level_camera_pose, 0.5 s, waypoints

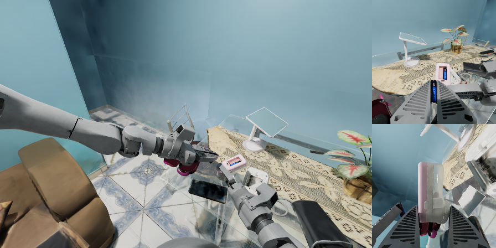R 165 505 455, -23 21 95, 42 90 -10, 73. L 120 425 474, 86 43 28, 31 0 -95, 12. Base. Camera 604, 0 50 87, 100 -1 0
R541626364477521595542590490073 L530606369586543528531500405012 B500500500

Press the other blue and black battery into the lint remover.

R541626364477521595542590490040 L532606366589538523525500403000
